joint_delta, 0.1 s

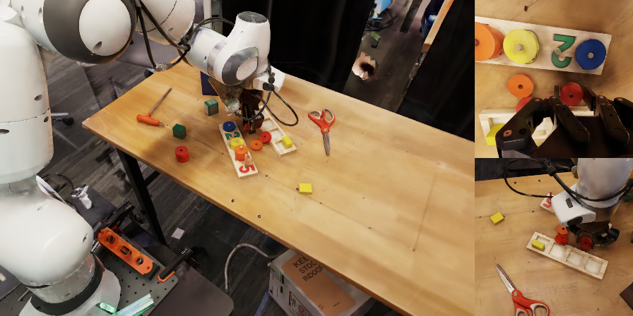R joints 12 22 -10 -117 6 140 24, 602 26 14, 0 0 -100, 44 90 0, 36. Camera 20 -427 698, 50 43 -75, 65 -76 0

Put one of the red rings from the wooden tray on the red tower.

R503486495504492481507464
